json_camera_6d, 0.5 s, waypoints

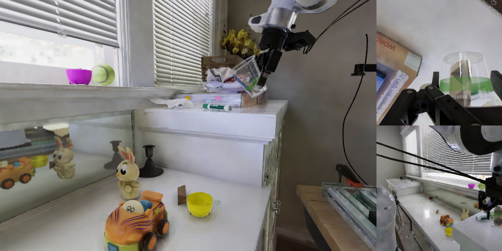R 219 -134 658, -30 94 17, 10 21 -97, 68. Camera 267, 0 -99 -16
{"arm": {"position": [0.219, -0.134, 0.658], "rotation": [0.948, 0.277, 0.156, 0.099, 0.209, -0.973], "gripper": 0.068}}

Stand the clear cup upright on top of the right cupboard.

{"arm": {"position": [0.196, -0.119, 0.645], "rotation": [0.744, 0.657, 0.126, -0.014, 0.204, -0.979], "gripper": 0.068}}
